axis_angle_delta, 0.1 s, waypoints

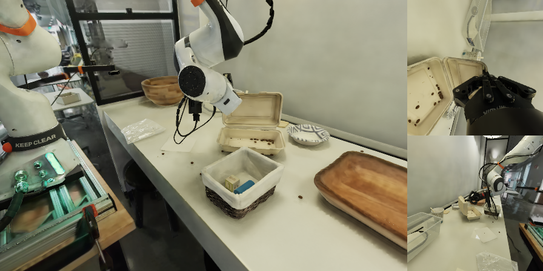R 603 -189 192, 86 38 -34, 28 21 94, 3. Camera 19 -688 405, 58 68 -46, 74 -67 -5

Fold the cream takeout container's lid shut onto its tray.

position: -2.4 -0.8 -1.4; rotation: 0.57 -0.80 -0.16 6.5; gripper: 0.0
